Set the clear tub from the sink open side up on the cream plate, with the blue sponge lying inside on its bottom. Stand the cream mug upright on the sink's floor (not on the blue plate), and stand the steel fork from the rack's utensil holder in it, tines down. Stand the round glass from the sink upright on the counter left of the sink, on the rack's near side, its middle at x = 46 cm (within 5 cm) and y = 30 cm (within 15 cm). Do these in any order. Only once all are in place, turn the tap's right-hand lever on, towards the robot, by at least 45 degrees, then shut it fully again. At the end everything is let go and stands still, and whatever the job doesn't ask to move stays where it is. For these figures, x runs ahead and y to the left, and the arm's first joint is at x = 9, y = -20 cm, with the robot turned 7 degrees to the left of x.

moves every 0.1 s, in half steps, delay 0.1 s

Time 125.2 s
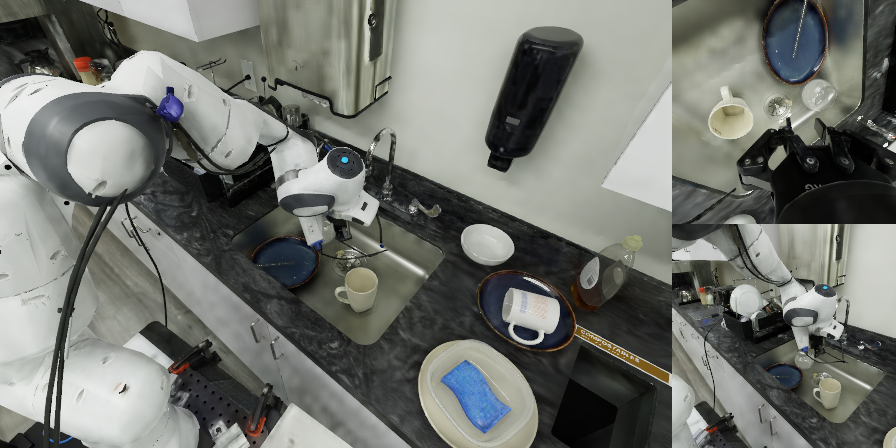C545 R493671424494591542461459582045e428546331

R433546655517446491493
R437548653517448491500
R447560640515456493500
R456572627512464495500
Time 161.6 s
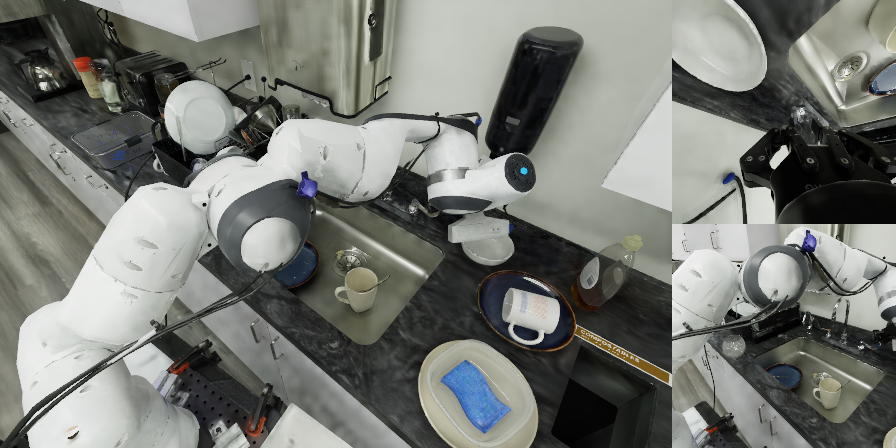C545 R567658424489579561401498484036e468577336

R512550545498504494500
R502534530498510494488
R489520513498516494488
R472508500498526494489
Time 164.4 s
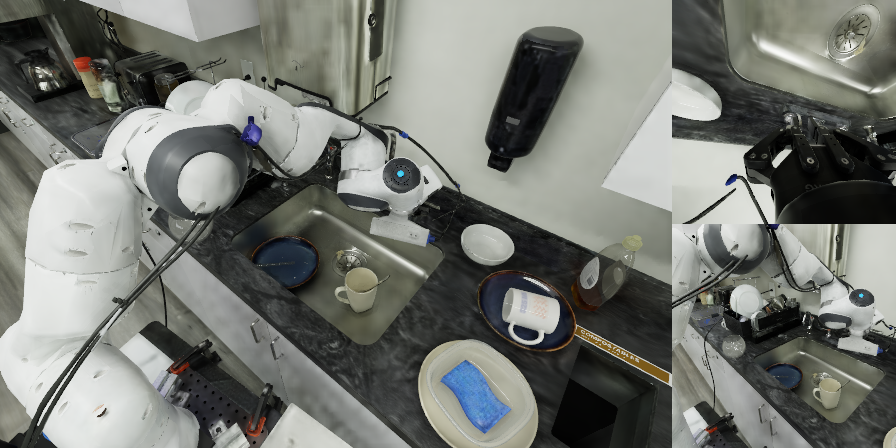C545 R547664429521579557406501534023e446559340

R504502504
R504502504
R504502504
R504502504
R504502504
R504502504
R504502504
R504502504
R504502504
R504502502
hold
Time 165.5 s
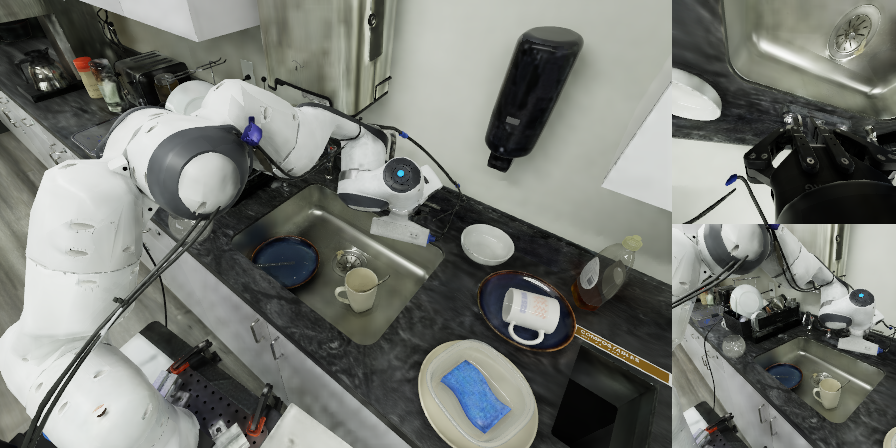C545 R547665429521579557406501534023e446560340

hold
hold
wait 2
R510498495502496502500
R521498492502492502500
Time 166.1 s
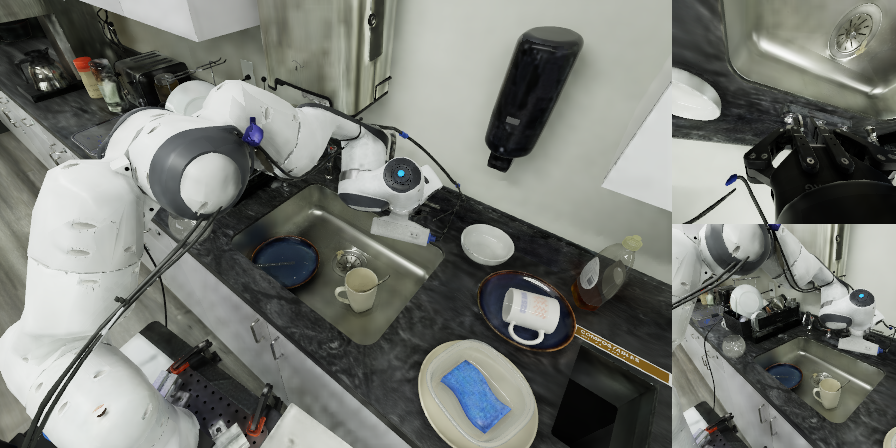C545 R547665430521579557406501534023e447560341

R537498487502482502500
R552500482500474500500
R561502487500464500500
R569502492500456498500
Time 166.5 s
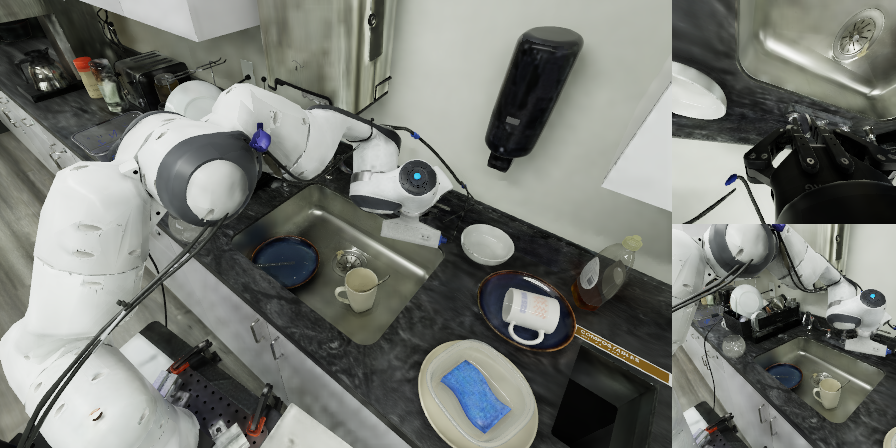C545 R553664427515579559403499526023e451563339

R572502504500452498500
R573504512500450496500
R566504521502454496500
R560506527502458496500
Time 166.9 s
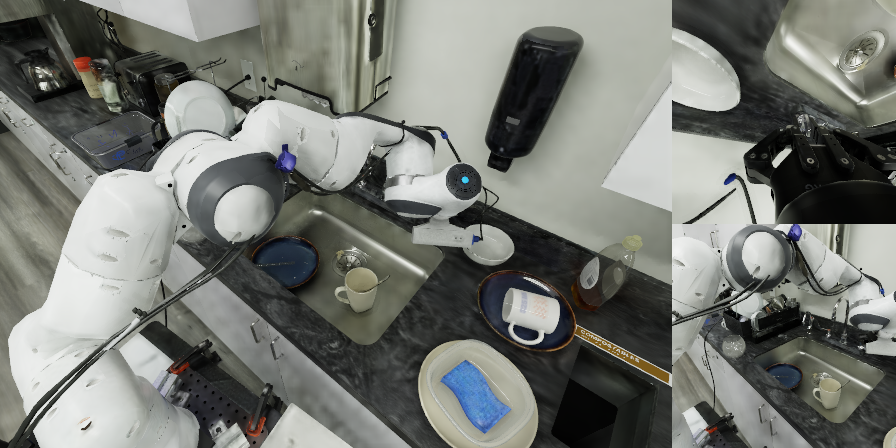C545 R562664426502580560400499505023e460570339

R548506530502466496500
R540504531502472496500
R530504530502476496500
R524502528502480498500
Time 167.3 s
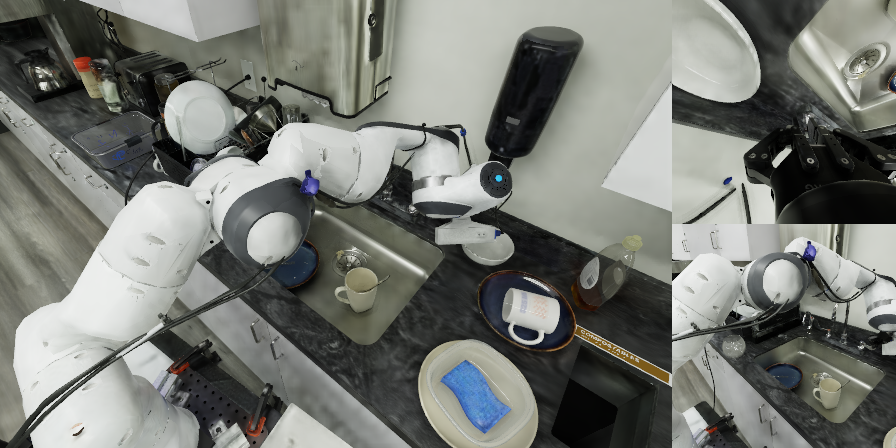C545 R568665428495580560400499493023e467579339

R516500523504484498500
R511498517504488498500
R505498514504492498500
R505498514504494496500
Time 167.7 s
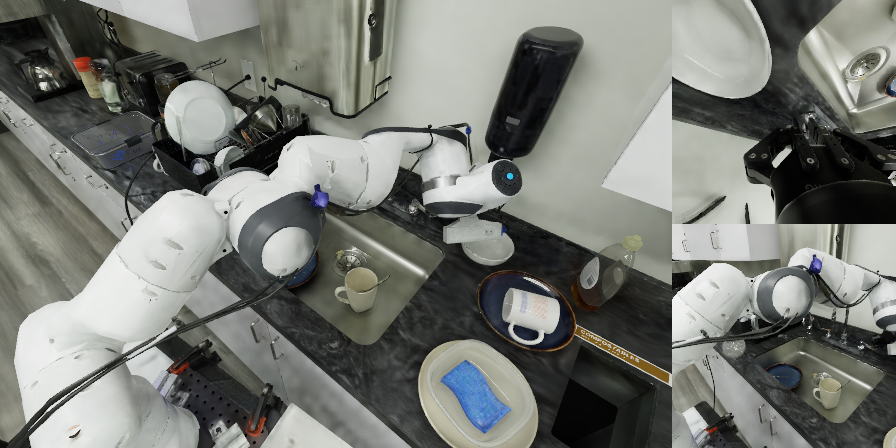C545 R570665429492580560401499488023e470584339

R505498514502496496500
R505498514504496496500
R505498514504496496500
R505498514504496496500
R505498514504496496500
R505498514504496496500
R505498514504496496523
R505498514504496496523
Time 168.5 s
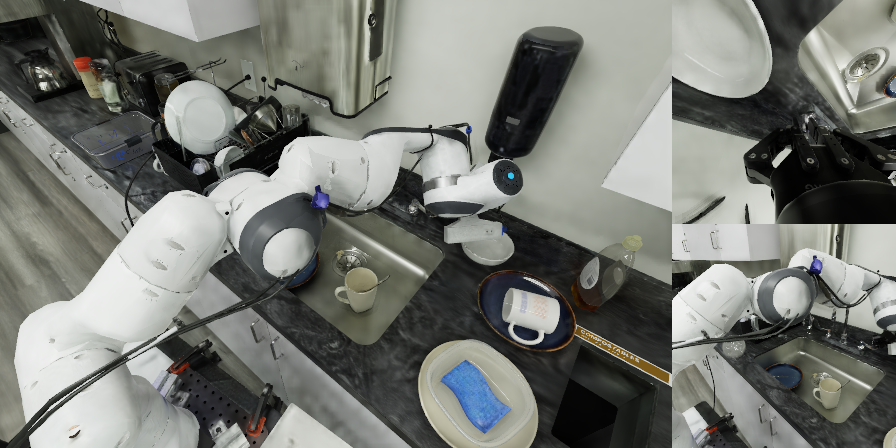C545 R570665429492580559401499488025e470585339

R505498514504496496520
R503498510502496498511
R502498504
hold
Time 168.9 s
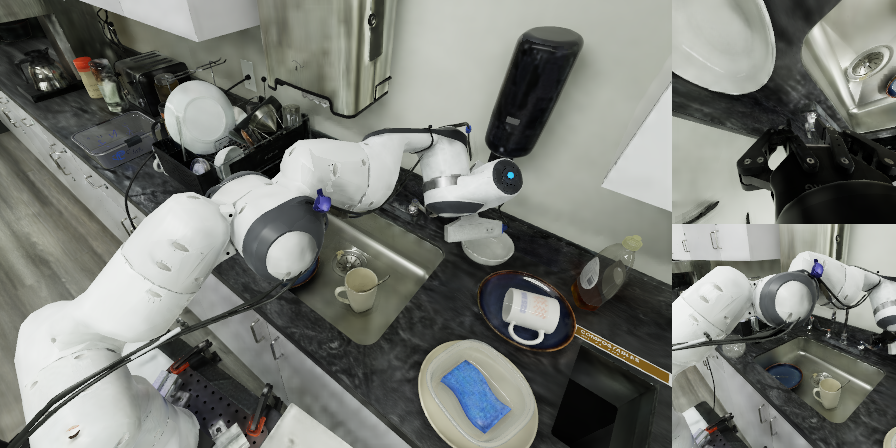C545 R571665431492579560401500486046e471586339

hold
R496498498
R494498498
R494498498
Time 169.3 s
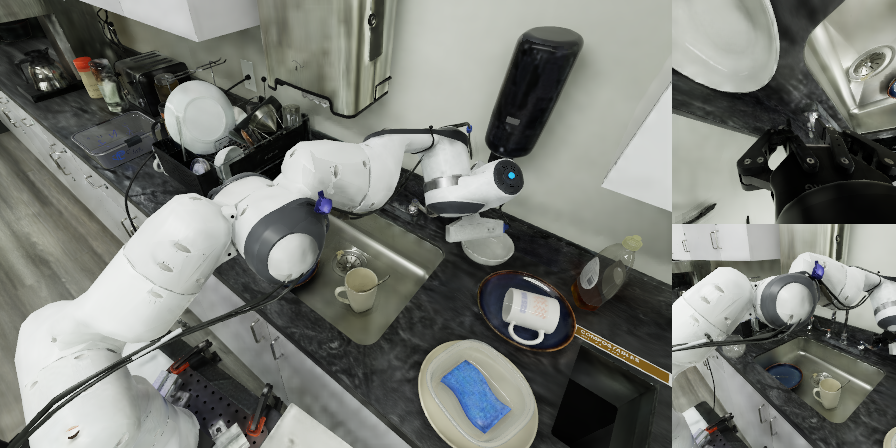C545 R571665431492579561401501486046e471587339

R494498498
R494498498
R493490489
R493480481
R491456461
R489432441
R484422428
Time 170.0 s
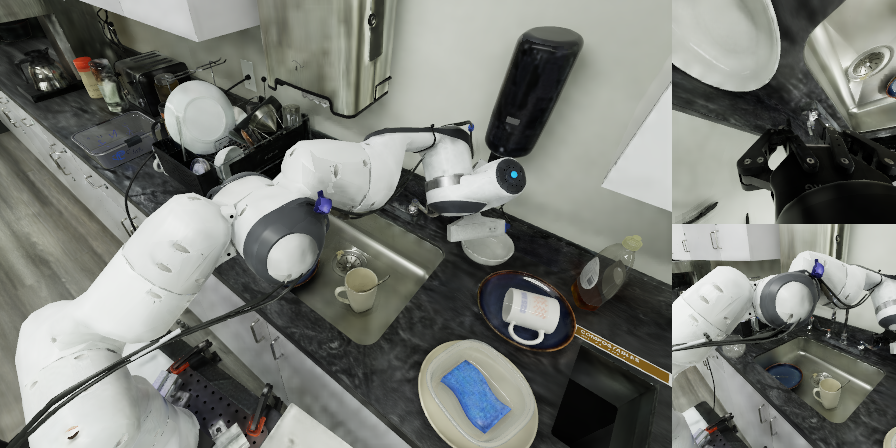C545 R571662430492579561401501486046e471585338

R478422422
R475440436
R474460448
R475482466
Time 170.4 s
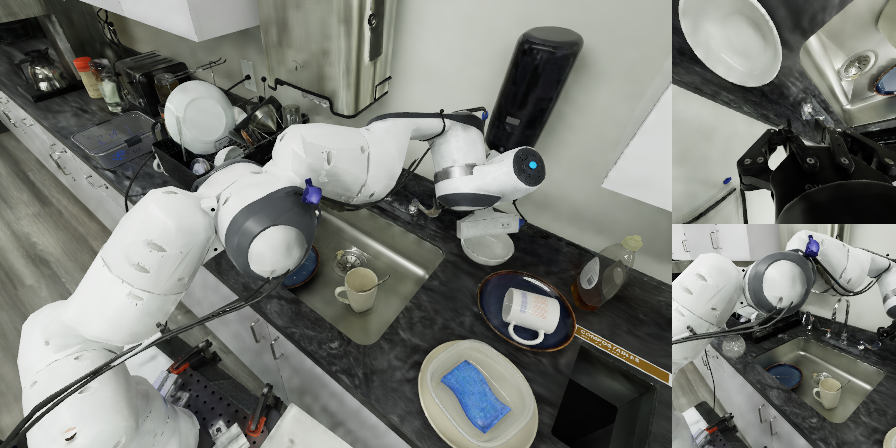C545 R572650421492579561401501486046e469577334

R478496476
R481502482
R483504485
R485502489
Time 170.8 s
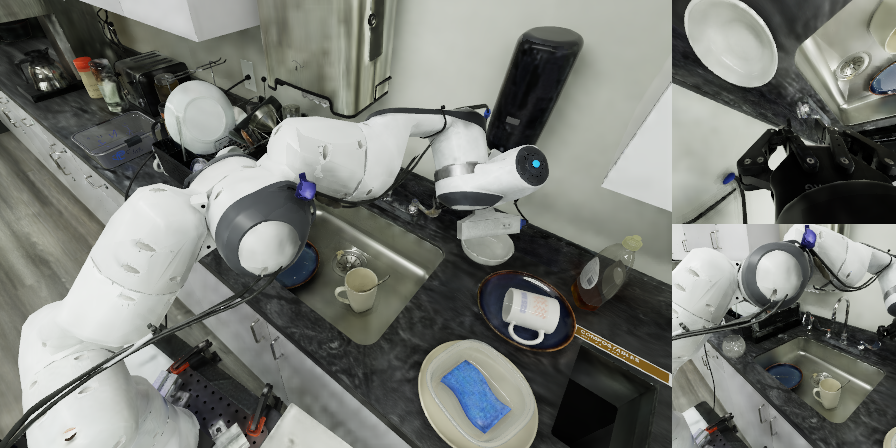C545 R570650419491579561401500485046e468574333

R489500491
R494498496
hold
hold
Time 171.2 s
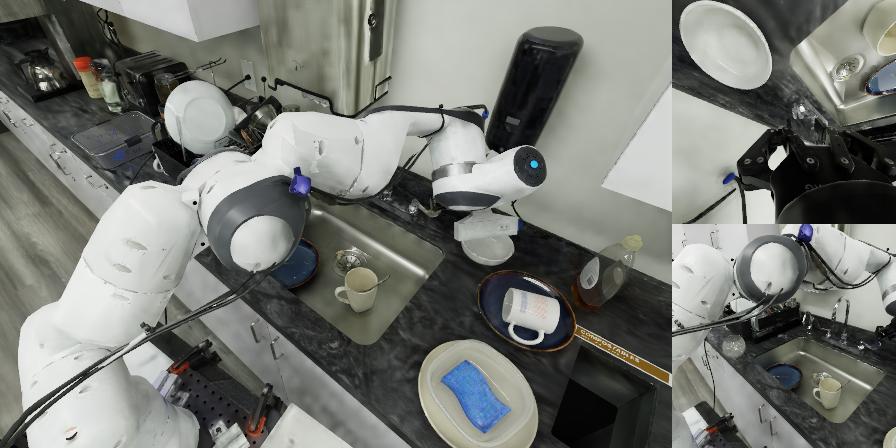C545 R568650418490579560401499485046e466572333

R506504502
R508504503
R508504503
R508502503
R508502503
R506502502
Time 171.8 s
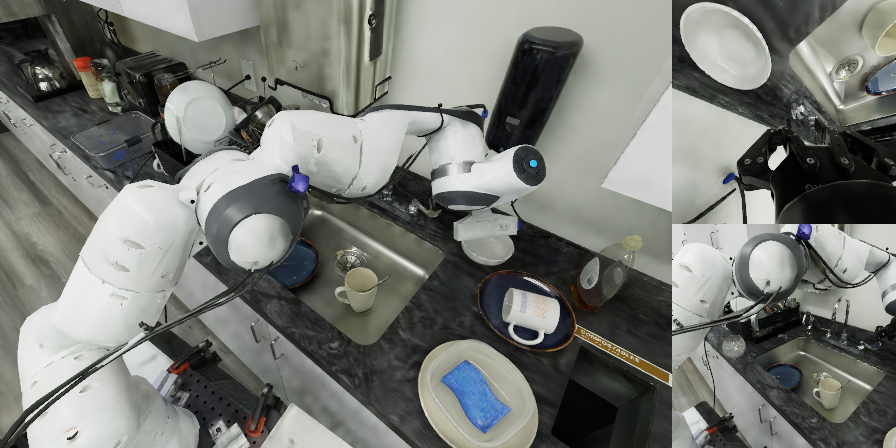C545 R568650418491579560401500485046e466571333

R506502504
R504504504
R504504504
R504502504
R504502502
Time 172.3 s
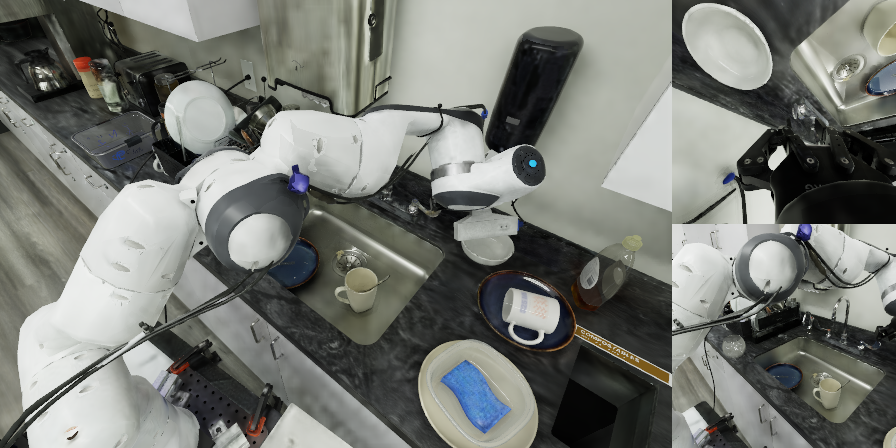C545 R569650418491579560401500486046e466572333

R504500502
R504498502
R504498502
R502498502
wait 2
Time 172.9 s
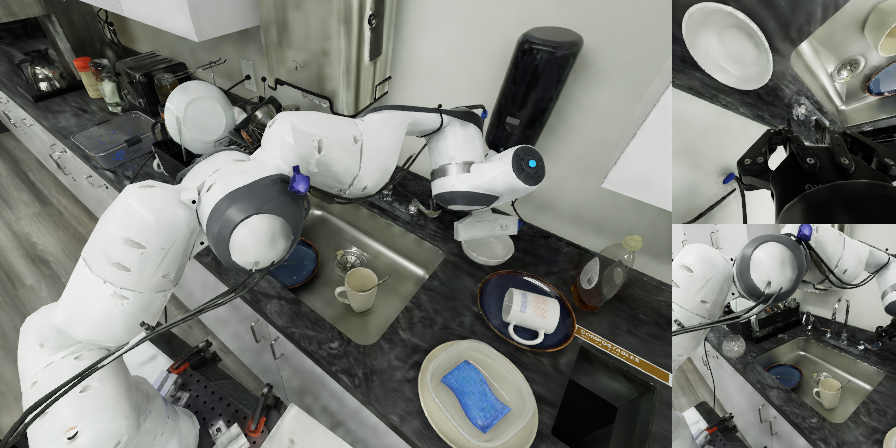C545 R569650418491579560401500486046e466572333

hold
hold
hold
hold
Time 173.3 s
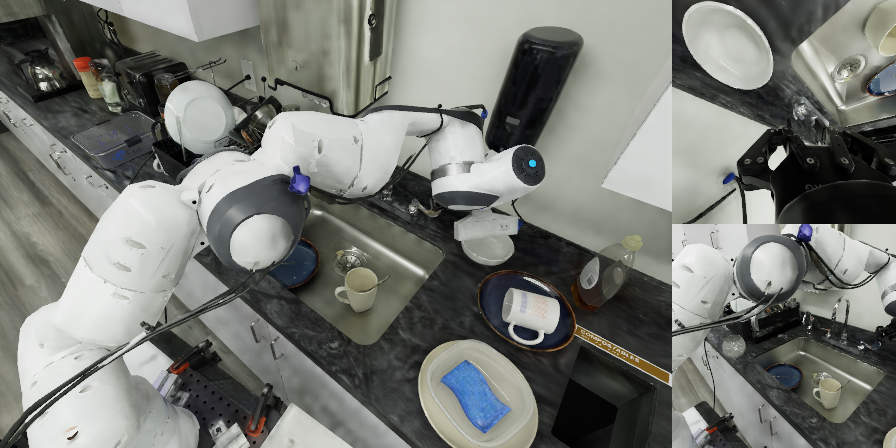C545 R569650418492579560401500486046e466572333

hold
hold
hold
hold
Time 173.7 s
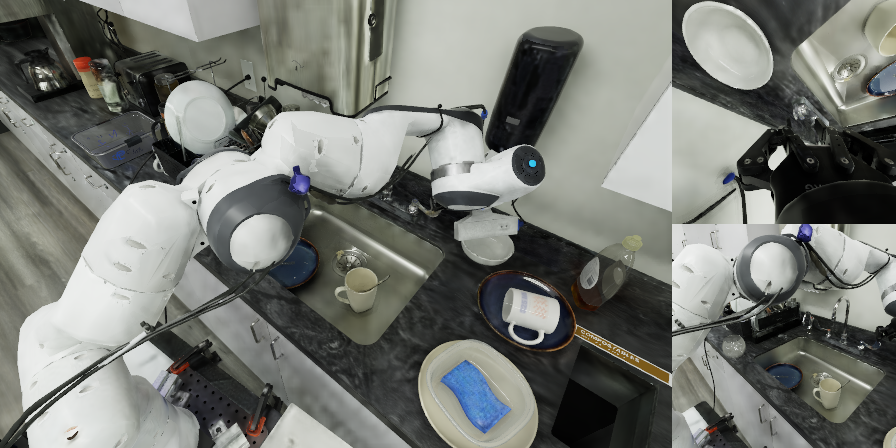C545 R569650418492579560401500486046e466572333

hold
hold
hold
hold
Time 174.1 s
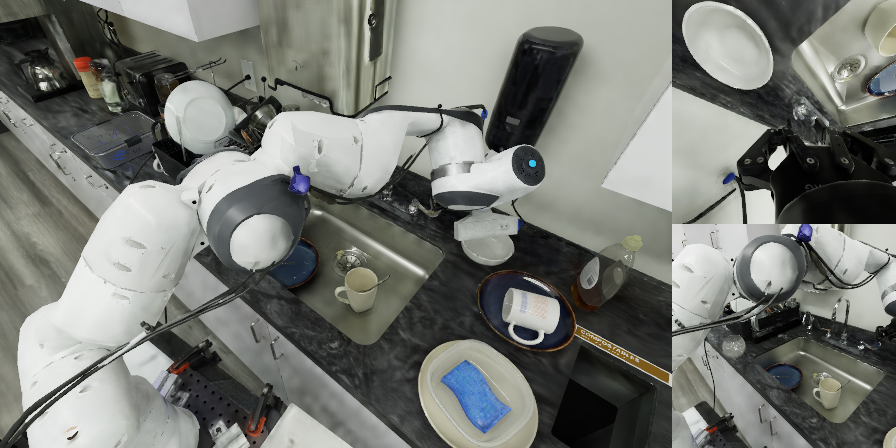C545 R569650418492579560401500486046e466572333

done
